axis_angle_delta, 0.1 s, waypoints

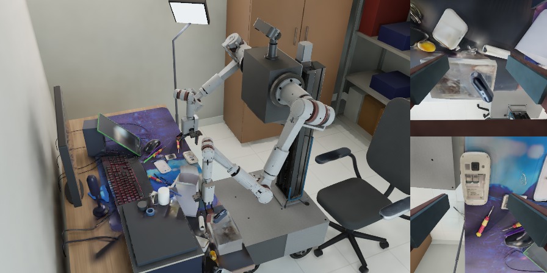R 382 -128 80, 2 -10 -99, 99 10 1, 78. L 484 407 110, 5 1 -100, 0 -100 -1, 78. Camera 867 1476 1287, -28 -78 -56, -94 34 0

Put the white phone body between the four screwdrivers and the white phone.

right position: 0.1 -0.2 -0.1; rotation: -0.43 0.54 -0.72 0.6
left position: -0.1 0.0 0.0; rotation: 0.51 0.60 -0.62 0.2
